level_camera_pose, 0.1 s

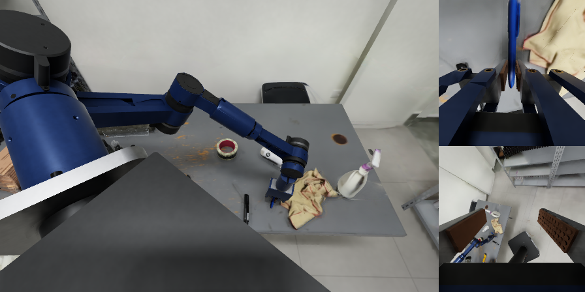R 573 103 -162, 37 81 46, 25 39 -89, 75. L 216 823 368, 6 98 18, 94 1 -33, 12. Base. Head 40 51. Camera 871, -1 78 62, 100 1 0
R643526209537581546525539411075 L554706342506598518594501467012 B500500500 E500500

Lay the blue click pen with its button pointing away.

L554704342506598518594501467001 E499500
